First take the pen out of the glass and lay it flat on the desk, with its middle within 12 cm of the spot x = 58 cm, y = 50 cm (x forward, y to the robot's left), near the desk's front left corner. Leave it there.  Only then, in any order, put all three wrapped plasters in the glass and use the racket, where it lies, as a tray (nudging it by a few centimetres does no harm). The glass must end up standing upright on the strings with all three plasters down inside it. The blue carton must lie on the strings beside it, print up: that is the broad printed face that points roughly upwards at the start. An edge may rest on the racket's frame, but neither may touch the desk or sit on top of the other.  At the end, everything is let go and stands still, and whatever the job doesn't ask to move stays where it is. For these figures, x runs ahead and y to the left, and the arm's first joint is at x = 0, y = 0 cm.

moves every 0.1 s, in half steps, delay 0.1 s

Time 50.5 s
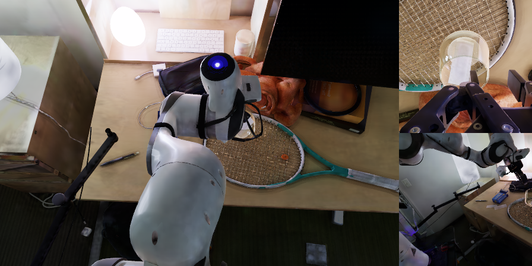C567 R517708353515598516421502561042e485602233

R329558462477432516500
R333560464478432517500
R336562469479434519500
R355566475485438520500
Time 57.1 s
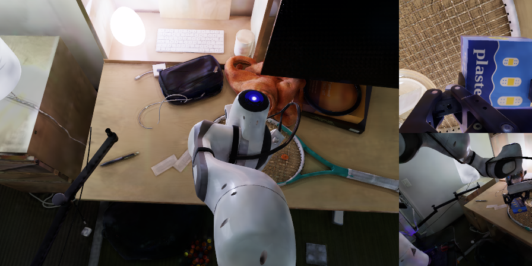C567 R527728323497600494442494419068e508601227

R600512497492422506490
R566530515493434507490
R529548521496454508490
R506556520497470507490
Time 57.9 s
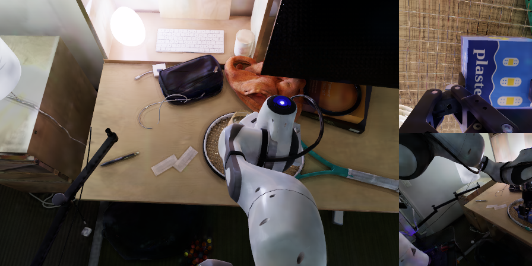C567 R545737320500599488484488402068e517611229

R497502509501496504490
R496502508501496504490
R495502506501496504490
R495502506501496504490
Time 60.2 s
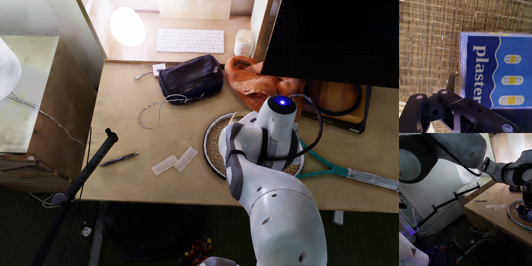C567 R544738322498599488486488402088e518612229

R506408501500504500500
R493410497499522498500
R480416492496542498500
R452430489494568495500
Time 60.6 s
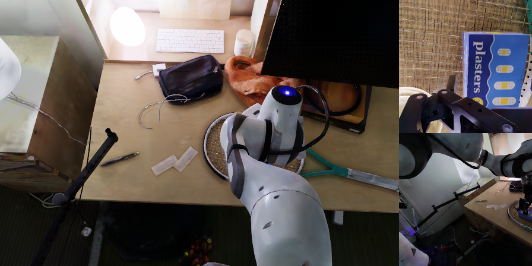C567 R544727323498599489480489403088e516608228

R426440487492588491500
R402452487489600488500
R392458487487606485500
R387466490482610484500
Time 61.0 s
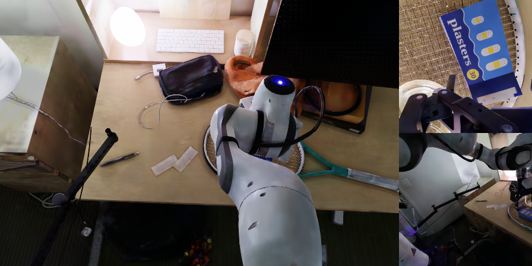C567 R531721325495599486441486421088e511605228

R389474493479612483500
R393484503477612484500
R397492512477612484500
R403506525475612485500
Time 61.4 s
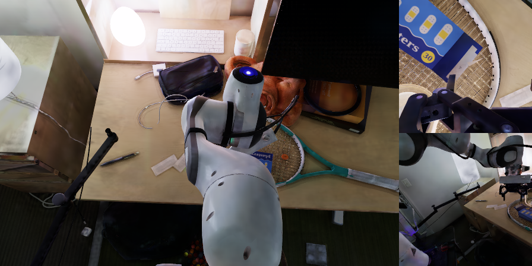C567 R513720324491597479408484464088e502604231

R405522535472610488500
R410544542470610489500
R413564547469610490500
R427582542470604489500
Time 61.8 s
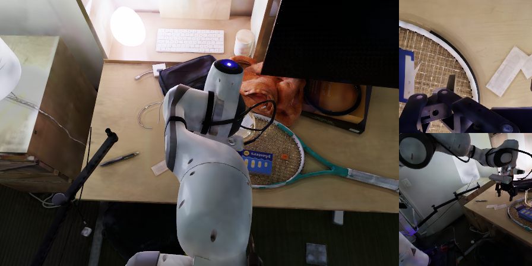C567 R499723327483595473402486512088e497610236

R438594537470596489500
R461584529478576489500
R477572520480558489500
R491540516489536491500
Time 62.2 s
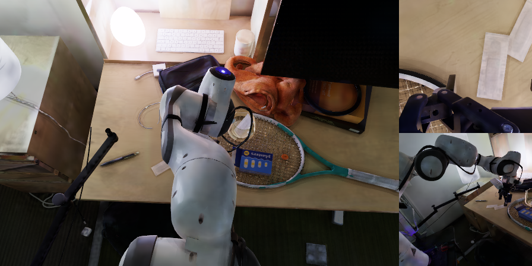C567 R489737330474591469416493553088e494624242

R498514516493522493500
R502494513495514493500
R501486512497510495500
R500486507497508495500
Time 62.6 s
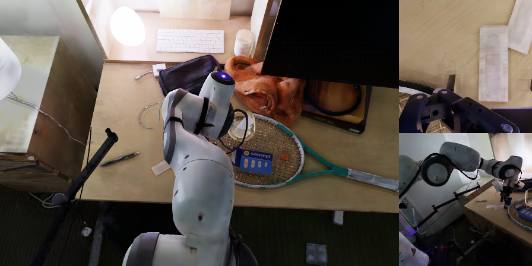C567 R488742332472591469421496561088e494630243

R499490506497508495500
R499494503497506495500
hold
hold
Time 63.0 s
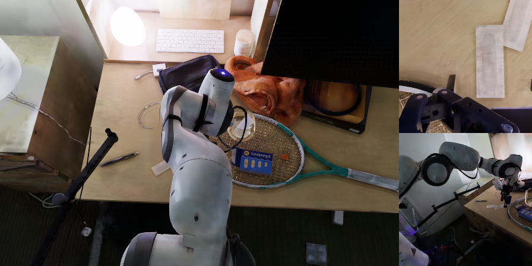C567 R488740332473591469423499563088e493630243

hold
hold
hold
hold
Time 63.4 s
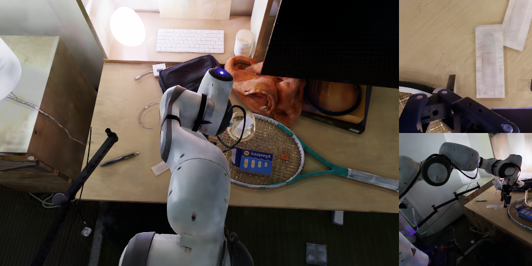C567 R488740332473591469423499564088e493630244

hold
hold
R499500498501500502468
R499500498501500502468
R499500498501500502471
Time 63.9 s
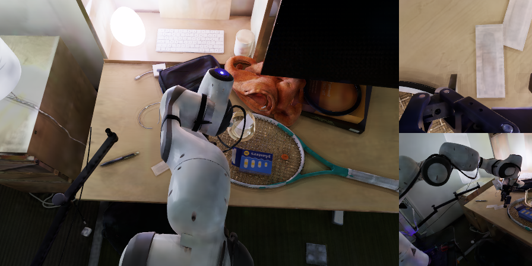C567 R488740332473591469423499564075e493630244

R499500498500500500482
R499508498500498500492
R499516498
R499522498
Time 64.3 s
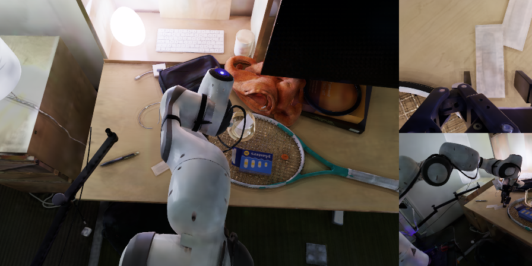C567 R488741332473591469423499564057e493631244

R500526500
R501522502
R502514506
R501510509
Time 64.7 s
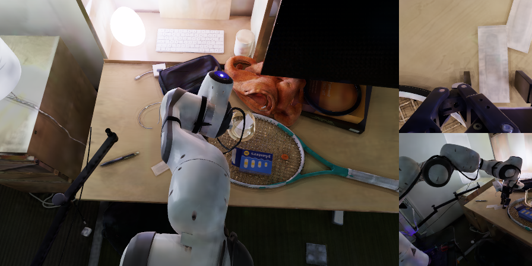C567 R488743331473591468423500564057e493632244

R501510509
R501510509
R501510509
R502510506
R502510506
R501510504
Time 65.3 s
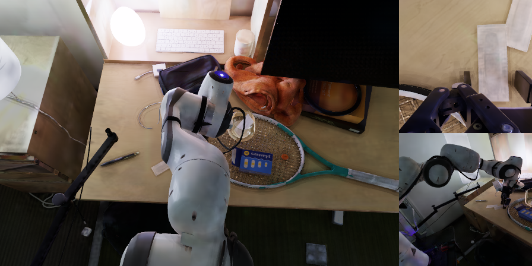C567 R488743332473591468423500564057e493632244

R501510504
R499510503
R499510503
R501506502502498499460
R501502502501498497460
R500504500501498497460
R499508498499498498460
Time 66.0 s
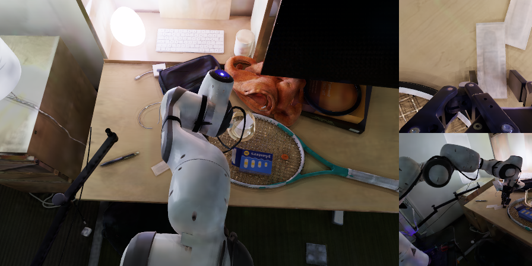C567 R489742333473591469423499564034e493632244

R498510497499498498467
R498510497499498498467
R498488497499498498467
R498466497
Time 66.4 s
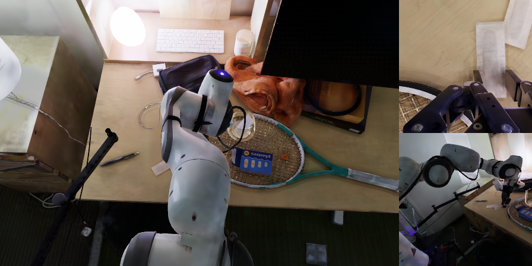C567 R488742333473591469423499564034e493631244

R502430499504500492490
R504396502509500484490
R524366510520504472490
R542348512525506461490
R578346515531512453490
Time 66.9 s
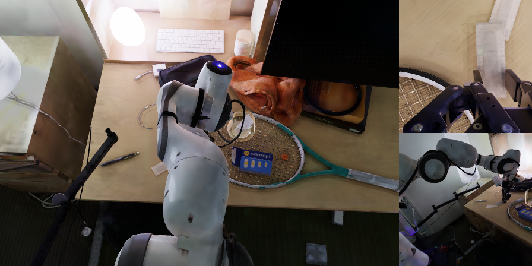C567 R490730340480596479423498564034e491622242

R605350516534516450490
R629364516535518452490
R644378516536520454490
R653394519536520454490
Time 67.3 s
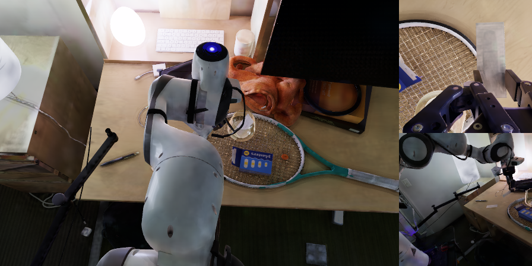C567 R508710350502600500428502569034e489608236

R655406525536520454490
R646426526537520455490
R636444529538518457490
R606472517536516461490
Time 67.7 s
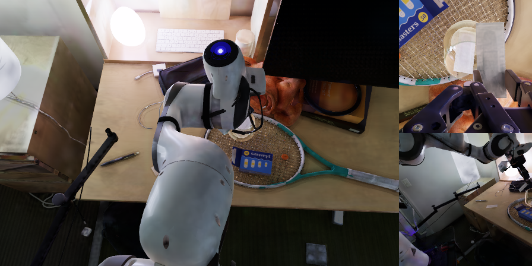C567 R532699358526595520434502575034e488603234

R581494508533514463490
R540520495529512471490
R510538483523510477490
R485550471514506485490
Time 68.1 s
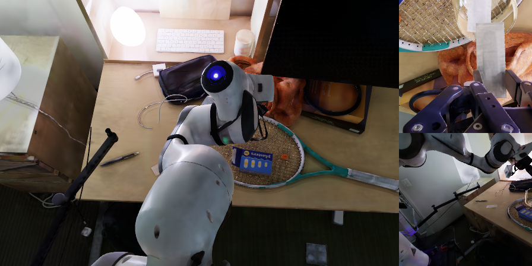C567 R541702361542585533438500578034e485604235

R475554464507506493490
R476548461504504495490
R479540461
R486528466
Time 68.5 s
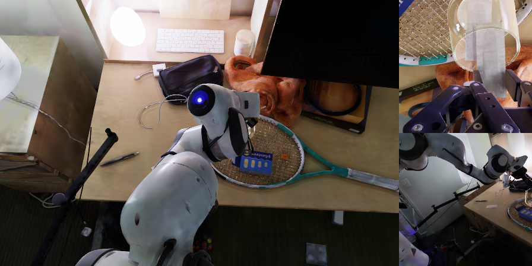C567 R536713358544583535438500578034e480607236

R491518470
R498504475
R501492480
R503486483
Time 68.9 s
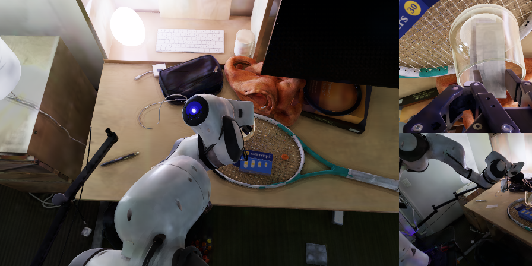C567 R535717356544582535438500578034e478608237

R504484485
R504484485
R504484485
R503484486
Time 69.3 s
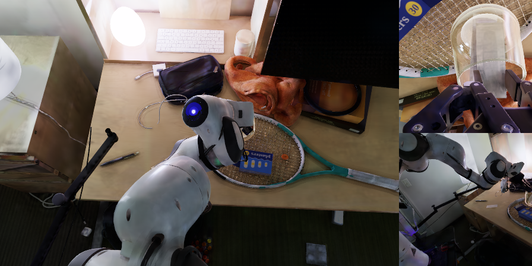C567 R535717356545582535438500579034e477608237

R499486488
R498488489
R499492491
R499496496
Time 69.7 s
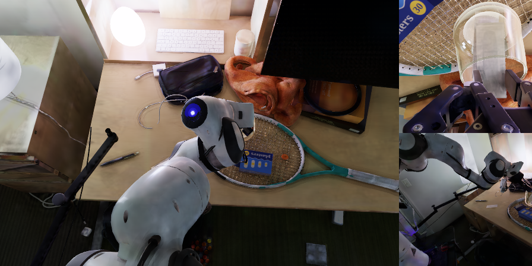C567 R535715354546582535439500579034e477606236

hold
hold
hold
hold
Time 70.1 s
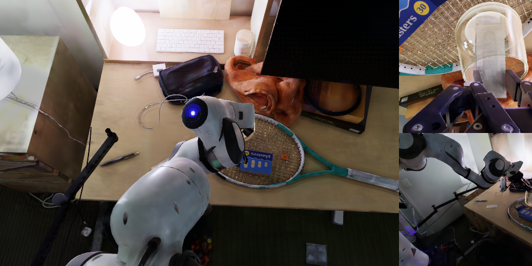C567 R535715354546582535439500580034e477605236

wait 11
R502500503500500500514
R502500503500500500508
R501500502500500500508
hold
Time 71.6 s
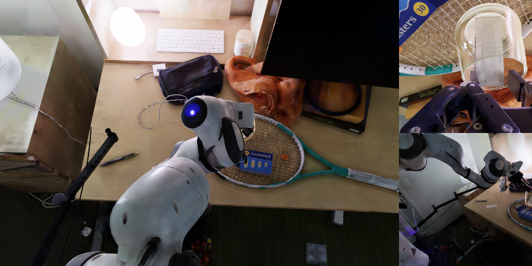C567 R535714354546582535439500580044e477606236

R499480498
R498460497
R489448491496500508500
R479438480490502514500
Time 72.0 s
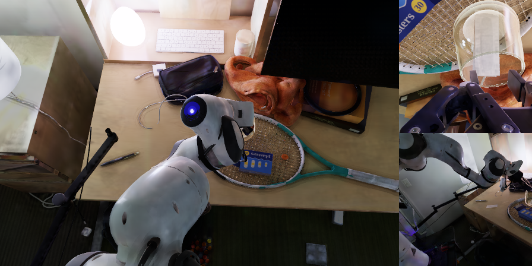C567 R535712355546582535440500580042e477604235

R452452465484502526500
R430468454479502536500
R396504440471500546500
R374532429467500554500
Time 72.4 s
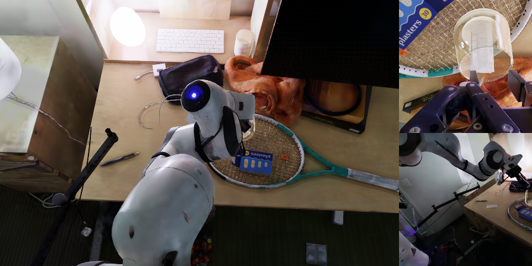C567 R528708351535590525442500581042e481599232

R358556423463502559500
R352570424460502561500
R350574428459502564500
R350578435460502566500
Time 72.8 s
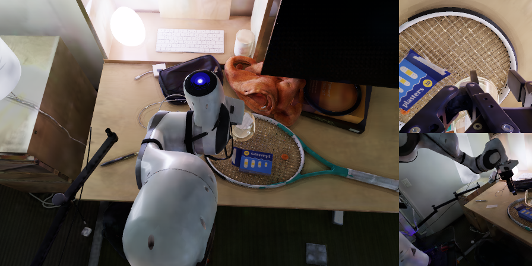C567 R509716340511599507443500582042e485598231

R351582444460504566500
R353586450460504566500
R364588460465506562500
R377588468467506559500
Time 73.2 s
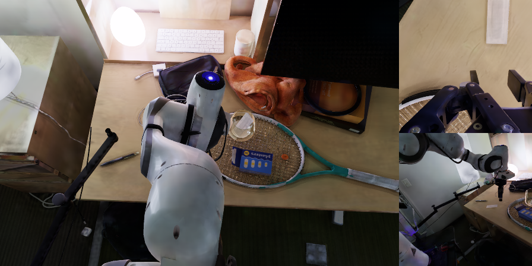C567 R484728329475595483445501583042e490606235

R412580480475504546500
R440570490482504537500
R465546502490504524500
R480526506496504515500
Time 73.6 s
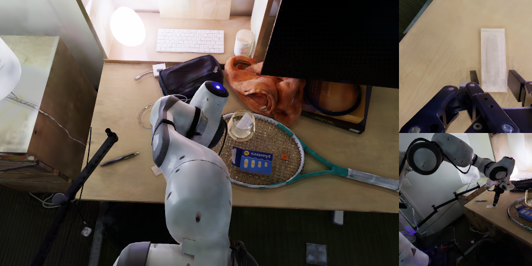C567 R473739325458586472446501584042e494617240

R486510507498502508500
R488500503500502507500
R487500502
R489502498
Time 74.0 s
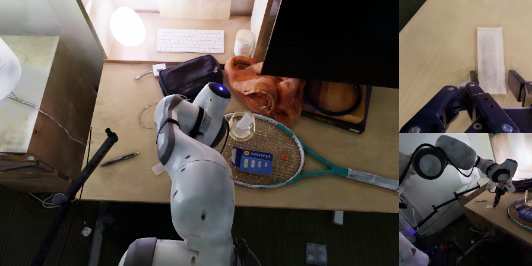C567 R472739326456585472446500584042e495621241

R492506496
R497506495
R499506496
R503502498
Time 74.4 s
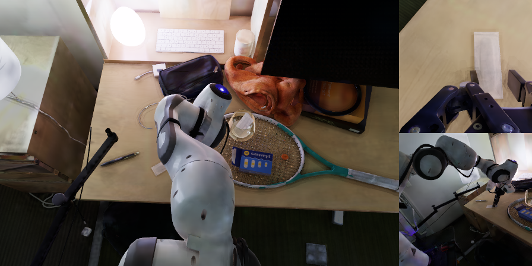C567 R471740326454584472447499585042e495621241

R503500498
R504500499
hold
hold
hold
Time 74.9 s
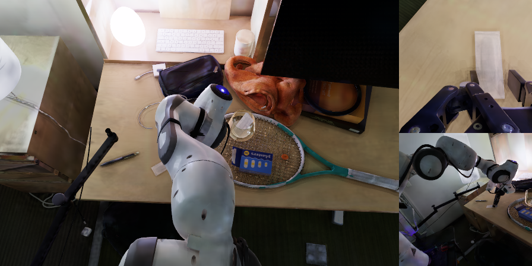C567 R472740326454584472447499585042e495621241

hold
R499506498499500498515
R499514498499500498515
R499520498499500498511
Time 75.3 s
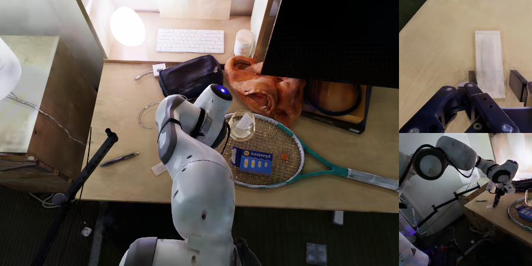C567 R472740326454584472447499585050e495621241

R499526498
R498524501
R498518504
R498512508
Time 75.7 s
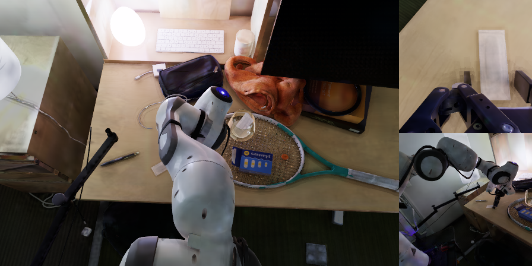C567 R472742324454584471447500585056e495622241

R500510510
R500510510
R500510510
R498510508
R500510507
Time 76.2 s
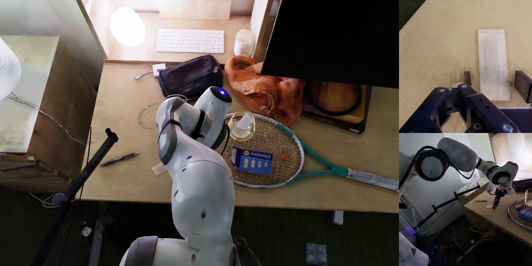C567 R471742325454584472447500585056e495622241

R501510504
R502510503
R501510502
R501510502
R501506502499500498490
R501504502497500495490
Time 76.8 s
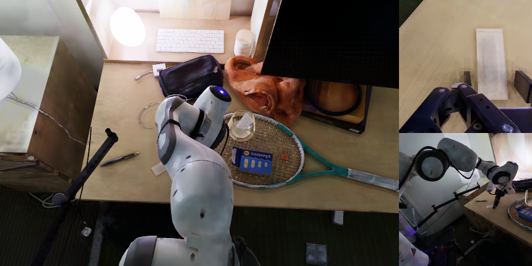C567 R471742326454584472447499585054e494623242

R500504500497500495493
R499506498
R499506496
R501506494
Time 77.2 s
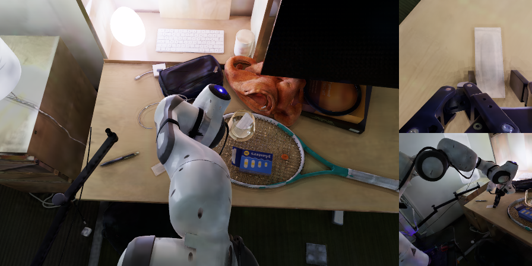C567 R471742326455585472446499584047e494623242

R501506494
R501506494
R501506494
R501506494
R501506494495502496460
R501504494493502497460
R500506493493502497460
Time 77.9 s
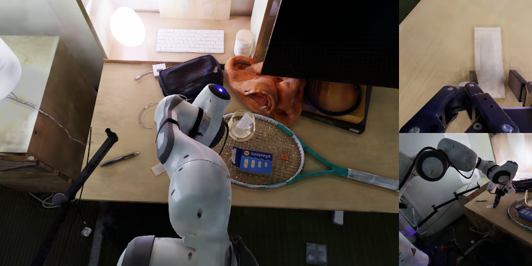C567 R472742326455585472446500584034e494623242

R500508493495502496467
R500508493495500496467
R499508491495500496467
R500488493
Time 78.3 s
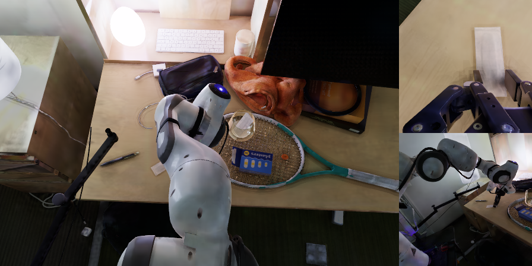C567 R472742326455584471447501585034e494624242

R500466493
R513444498502500489490
R527420504508498483490
R564394519517496472490
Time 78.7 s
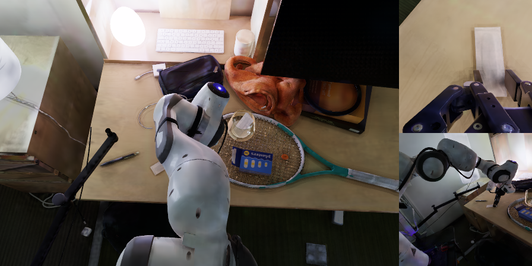C567 R471741327456585472447501585034e493623242

R592376529525496461490
R619368533527496455490
R633366533528496452490
R641370530529498451490
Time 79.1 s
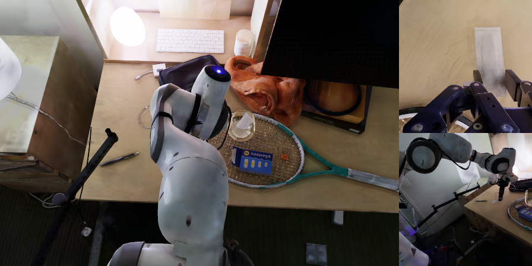C567 R487725338475596484444499583034e491613238

R641374530529498451490
R642380527529498451490
R640384528529498451490
R642392531531498450490
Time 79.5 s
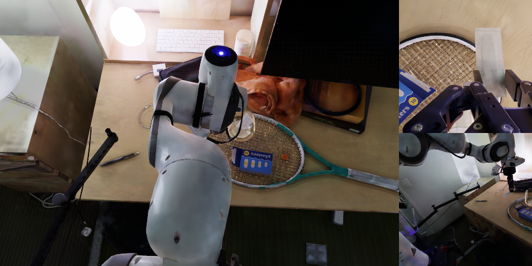C567 R510709347500600501443499582034e490604234

R643400536534498450490
R635422534534498450490
R626444533533498453490
R597476518528498459490
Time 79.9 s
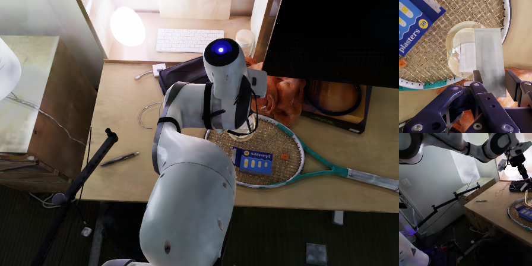C567 R532697357526594520441499581034e489601233

R573502511525498466490
R537530497521498474490
R512548485515498480490
R491560472508500487490
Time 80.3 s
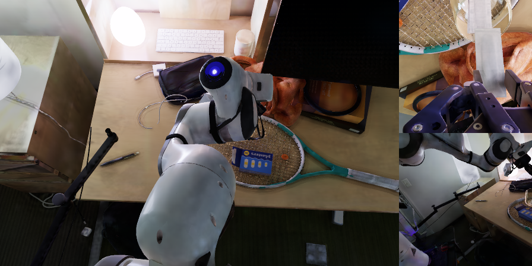C567 R540700360541586531440500580034e486603234

R479562466504500495490
R479556466
R484548465
R490534468
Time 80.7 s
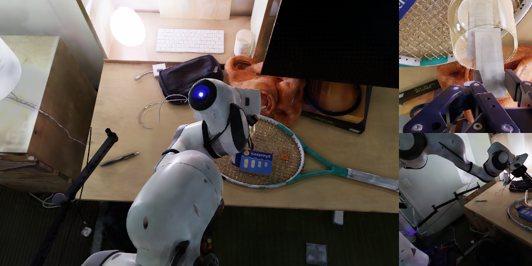C567 R536711358542584533439500579034e482606236

R494524470
R498510475
R501500480
R502494482
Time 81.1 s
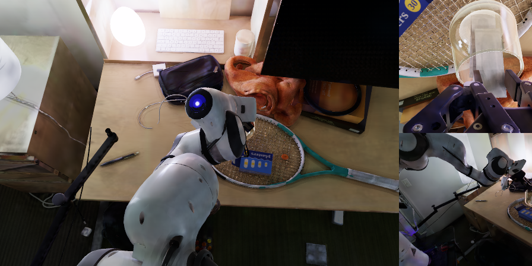C567 R535715357543584533439500579034e481607236

R503492483
R503492483
R503492483
R500492483
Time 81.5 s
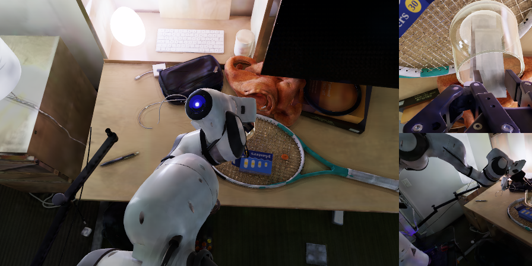C567 R535715356543584533439500579034e481606236

R499490484
R498490487
R499490491
R497494495
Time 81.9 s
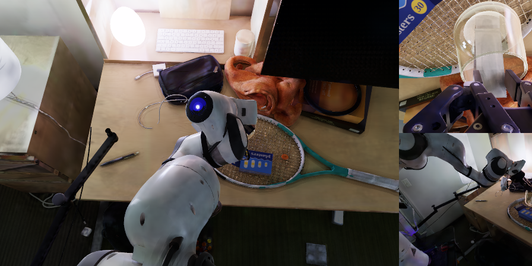C567 R536714355543584533440500580034e481605236

hold
R497504499
R497506502
R498504504
